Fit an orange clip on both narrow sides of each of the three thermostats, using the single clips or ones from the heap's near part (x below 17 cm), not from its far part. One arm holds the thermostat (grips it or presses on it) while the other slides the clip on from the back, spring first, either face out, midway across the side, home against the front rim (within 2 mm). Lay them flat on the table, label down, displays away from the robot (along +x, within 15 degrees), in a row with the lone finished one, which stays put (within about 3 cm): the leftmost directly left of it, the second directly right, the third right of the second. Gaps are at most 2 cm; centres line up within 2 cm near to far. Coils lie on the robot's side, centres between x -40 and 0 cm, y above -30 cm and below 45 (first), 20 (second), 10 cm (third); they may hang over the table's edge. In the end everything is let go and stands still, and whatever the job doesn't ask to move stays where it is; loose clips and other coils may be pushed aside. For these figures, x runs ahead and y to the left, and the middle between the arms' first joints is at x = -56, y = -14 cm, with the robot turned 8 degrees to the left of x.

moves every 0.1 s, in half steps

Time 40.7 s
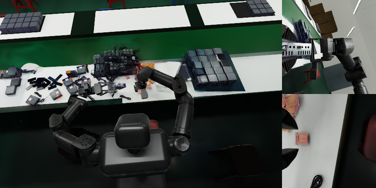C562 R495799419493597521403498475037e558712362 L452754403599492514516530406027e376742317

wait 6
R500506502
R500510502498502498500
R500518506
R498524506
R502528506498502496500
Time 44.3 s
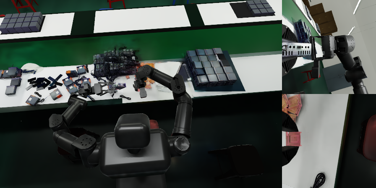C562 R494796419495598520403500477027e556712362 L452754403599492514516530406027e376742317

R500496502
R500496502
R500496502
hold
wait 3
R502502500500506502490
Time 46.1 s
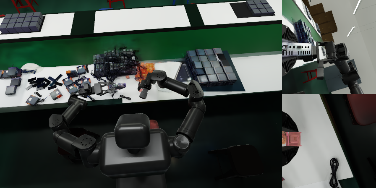C562 R498794415476595519408471526027e580719355 L452754403599492514516530406027e376742317

R493474480493524524490
R491468481493526524490
R489466479491526524490
R481458479493526524490
R479454479493526524490
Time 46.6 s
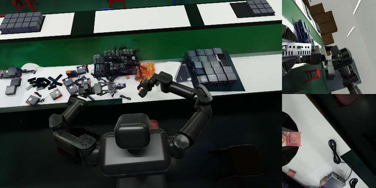C562 R496783411459589520428455553027e590720349 L452754403599492514516530406027e376742317

R469448478491524522490
R467446480489526521490
R459440482489526521490
R457440482489526519490
R447436483487526517490
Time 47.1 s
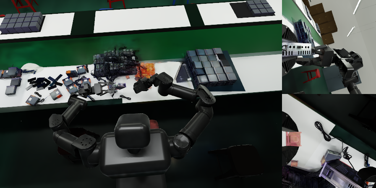C562 R487769407449583523454451574027e591720348 L452754403599492514516530406027e376742317

R441434483483524515490
R435432486481522515490
R432432490481522515490
R444444495483518511490
R454454497486514507490
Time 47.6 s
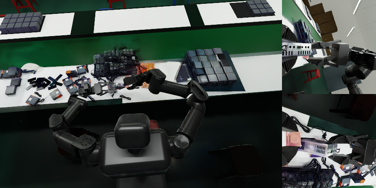C562 R472754403443580519475462589027e580718355 L452754403599492514516530406027e376742317

R468470500490512505490
R474478501492508506490
R480484501492506504490
R478484501492506502490
R482486499494504502490
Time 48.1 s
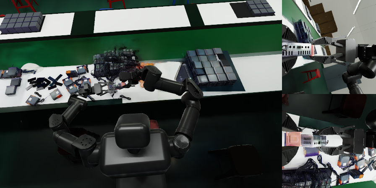C562 R466748403442580516482468593027e573716358 L452754403599492514516530406027e376742317

R488490499
R496496502
hold
hold
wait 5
R498504500498500500507
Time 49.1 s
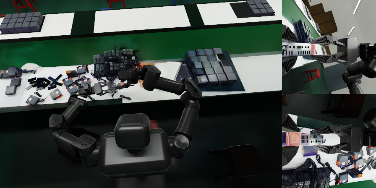C562 R465748403442580516483469593027e571716359 L452754403599492514516530406027e376742317

R496508502
R496514504498500502500
R496518504
R496520506
R496518506
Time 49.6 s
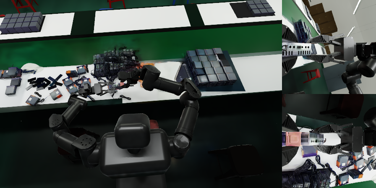C562 R464751404441579515483470594028e571718359 L452754403599492514516530406027e376742317

R500518506
R504518506
R508518506
R512518507
R510514505
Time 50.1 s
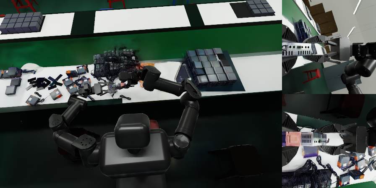C562 R465754405441579515483470594028e571719358 L452755403599492514516530406027e376742317

R510514507
R508512506
R510514507
R510514507
R510516507
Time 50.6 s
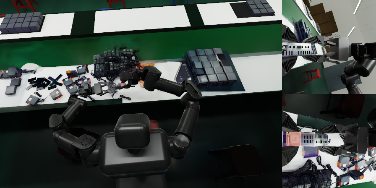C562 R465754406440579515482469594028e572720358 L452755403599492514516530406027e376742317

R512518509
R512520509
R510516507
R506514506
R506512504
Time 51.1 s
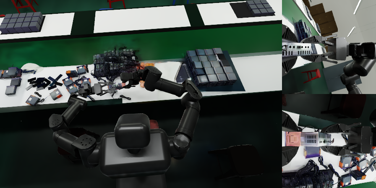C562 R466756406441579515483470594028e573721358 L452755403599492514516530406027e376742317

R508512504
R510510505
R510508505
R512508505
R512508505
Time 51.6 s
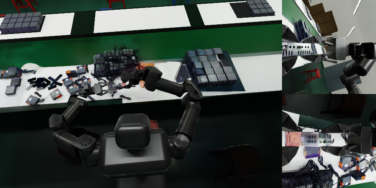C562 R467756406440579514482470594028e573721357 L452755403599492514516530406027e376742317

R510508505
R504504502
R500500500
hold
hold
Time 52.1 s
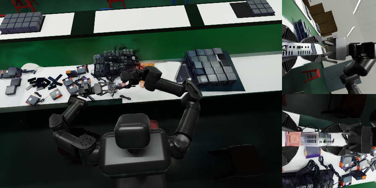C562 R467756406441579515483470594028e573720358 L452754403599492514516530406027e376742317

hold
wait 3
L500502500500498506508
L500502500497496512500
L500502500497494520500
L498502500495492526500
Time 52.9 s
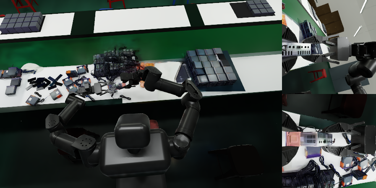C562 R467756406441579515483470594028e573720358 L452754403598502517516530406027e372737315

L498502500494492528500
L498502500496492528500
L498504500497492522500
L496504500497494516500
L496506500497496510500
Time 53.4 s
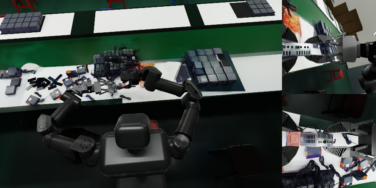C562 R467756406441579515483470594028e573721358 L452753403595520522516531406027e367729310

L496508502
L496508502
L496508502
L496510502
L496510504
L498508504
L498508502
L498506502
L498506502
L498504502
L498504502
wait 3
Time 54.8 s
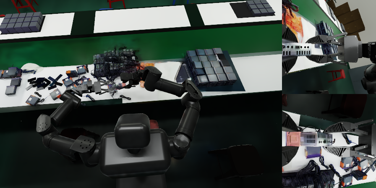C562 R467756406441579515483470594027e573720358 L452754403595521523516531406027e367729310

hold
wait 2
R500500500500500500514 L500500500500500500490
R500500500500500500511
R510492499500500500507 L500498498
R518486497 L504492494
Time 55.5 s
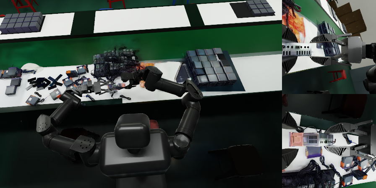C562 R468755406441579515483470594037e574720357 L451755403595522524516530406027e367729310

R520482497 L502492492
R518484495 L502494492
R520490499504496498500 L499498490504500502490
R522498503508492496500 L497500486506498504490
R516508507508492496500 L493504478506498506490
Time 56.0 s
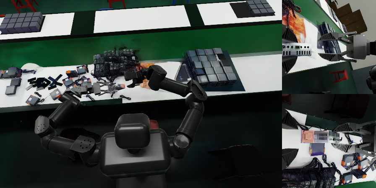C562 R474752407442579516480466592037e579718355 L450755401594524525517533407027e365728307

R508514506506494496500 L492506471508498506490
R506516506506494496500 L492506471508498506490
R508516506506494496500 L493508474506498506490
R508516506504494496500 L493506474506498506490
R508516508504494496500 L492506471508498506490
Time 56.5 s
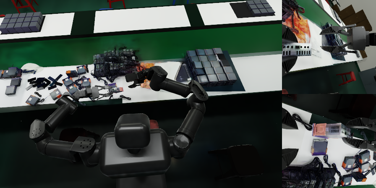C562 R475755408443580517474462589037e581718355 L447757396591528529517539410027e362725300

R507516510506494496500 L492506471508498506490
R508516508506494496500 L493508474506498506490
R508516506506494494500 L493506474508498506490
R508516506506494494500 L492506471508498506490
R508516508506492494500 L492506469506498506490
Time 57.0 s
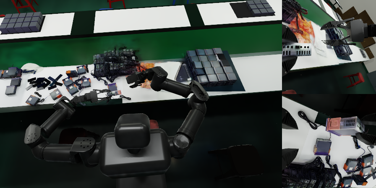C562 R477758410445581519468458585037e582718354 L444759390588532534517546413027e360722292

R508516508504494494500 L494506472506498506490
R508516508504494494500 L489508477508498506490
R508516508506492492500 L485512481508498508490
R509518511506492492500 L481514483508498508490
R508514506504494494500 L489508487506498504490
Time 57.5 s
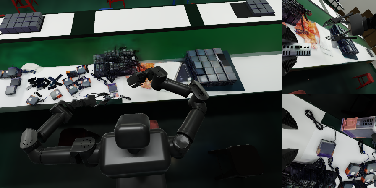C562 R479762413448583520459455579037e582718354 L440762385585536540516554417027e359719286

R508514506504494494500 L486510493504498504490
R506514508506494494500 L484514497506498506490
R508516508506494492500 L478516501508498506490
R508516506504492492500 L478514501506498506490
R506516506504492492500 L476516501506496506490
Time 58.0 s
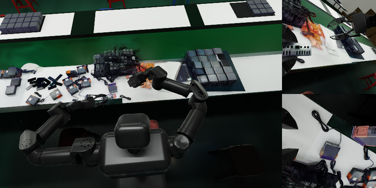C562 R481765415452585521451454574037e582717354 L435765384582538543514559421027e359718283

R506516508506494492500 L476516501506496506490
R504516506506492492500 L476518501506496506490
R504514504504492492500 L478514501508498506490
R504514506504492492500 L476514501506498506490
R504514506504492492500 L476514501506496506490
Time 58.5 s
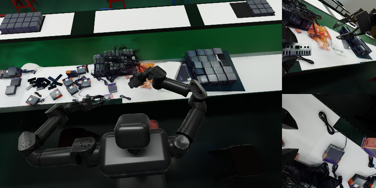C562 R482768416456587522444454569037e581717355 L429769385578540547513564424027e358717282

R506516506504494492500 L476516501506496506490
R506516506507492490500 L478516501506498506490
R504516504505492490500 L476516501506498506490
R504516506505492490500 L476514501506496506490
R504516506505492490500 L476516501506496506490
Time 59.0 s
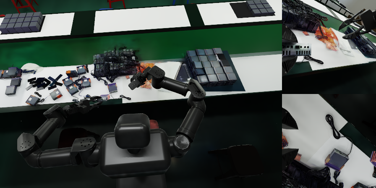C562 R484771418461589524436455563037e580716355 L423773385574542552511569429027e358716280

R506516506505492490500 L476516501506498506490
R506516506505492490500 L476516501506498506490
R506516506505492490500 L476516503508496506490
R504516506505492490500 L478516503508496506490
R506516506507492488500 L478516503506496506490
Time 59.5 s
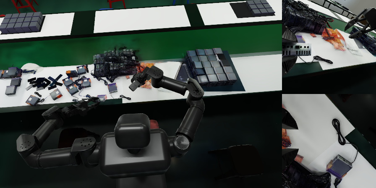C562 R486774420467591525428458556037e578715356 L417777386570543557509574434027e358716279

R506518506507492488500 L476516505506496506490
R504514504503492490500 L482514505504498506490
R504514506503492490500 L489512511502498504490
R506516508505492488500 L495512522504498502490
R506518506505492486500 L495512526504500502490
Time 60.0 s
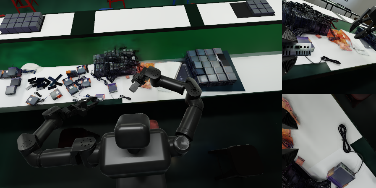C562 R487778422474593528421463549037e575714357 L413780389567544560507577437027e358717281

R504514504505494490500 L497510522502500502490
R504512504505494490500 L499508522502500502490
R506516506505492488500 L499506526504498502490
R504516506505492488500 L498506528
R506516506503492488500 L498506528502500502490
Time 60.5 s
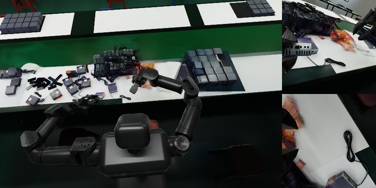C562 R489781424482594530414470541037e572713359 L412784395565544562506578438027e359721286

R506516504503492488500 L498506530504500504490
R506514506505494488500 L498506530
R504516506505494486500 L498506530504498502490
R504516506505492486500 L498506530
R506516506503492488500 L498504530
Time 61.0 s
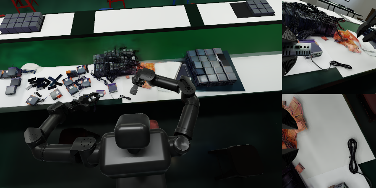C562 R490785425491594533409479535037e568712360 L412787402564544563505579439027e360724291

R508516506503492486500 L498504530504498502490
R506514506505492486500 L498504530
R504514504505492488500 L498504528502500502490
R506514506503494488500 L498504528504500504490
R506516506503494486500 L500504528
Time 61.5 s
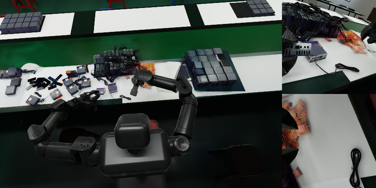C562 R492788427499593536405488529037e564712361 L412789409562545564503581441027e362727297

R506516506505494486500 L500504530
R506516504505492486500 L498506530504498502490
R506514504503492486500 L498508528
R506514506503494486500 L498508528
R506514508505494484500 L499510526
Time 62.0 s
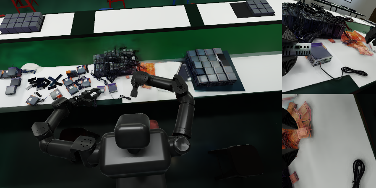C562 R494791429508591540403499523037e559711362 L411792415561545565503581442027e364730302

R506516506505492484500 L501512526
R506516506503492486500 L499512526
R508516506503494486500 L499512522
R506514506503494484500 L499508524
R506516504503494484500 L500506528
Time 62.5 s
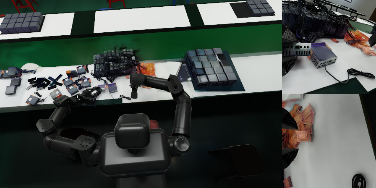C562 R495795431518588543402511517037e554712362 L411796421561545565503582442027e368734308

R506516508505494484500 L500504532
R506514506503494488500 L499500524
R502512502500496492500 L499498518
R504510502502498492500 L499498514
R502510500502496492500 L501498510
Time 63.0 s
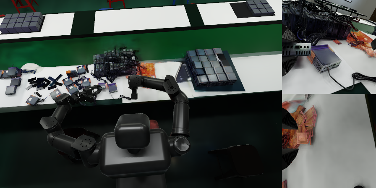C562 R496797432524585547403520514037e550712363 L411797426561544566503582442027e371736313

R502510500500496494500e494518500 L500498508
R502506500e498518500 L500502506498500506523
R498506498 L498506504493498510523
L500510498489500511519
L502514492487500513508
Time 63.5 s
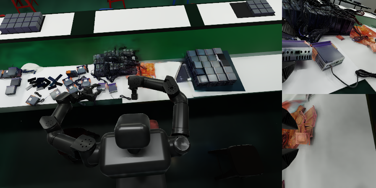C562 R497797432525585547403522513037e549715363 L411799426557552563497578438049e370735313

L505512490487498513500
L507510484487500511500
L507510482487500511500
Re502514498 L505510482487498511500
Re504516498 L505500478491500510500
